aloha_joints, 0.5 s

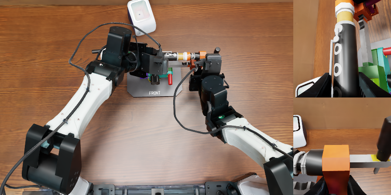R joints 22 86 33 30 21 8, 408 -146 150, 94 0 -34, 1 -100 0, 21. L joints -20 101 73 -13 29 73, 422 4 182, 45 -69 -57, -77 3 -64, 31. Camera 49 44 896, 31 -1 -95, -2 -100 0
[-0.342, 1.759, 1.266, -0.223, 0.511, 1.279, 0.32, 0.384, 1.506, 0.578, 0.522, 0.362, 0.135, 0.21]

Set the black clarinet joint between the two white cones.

[-0.322, 1.741, 1.253, -0.232, 0.580, 1.302, 0.00, 0.395, 1.504, 0.576, 0.533, 0.317, 0.126, 0.00]
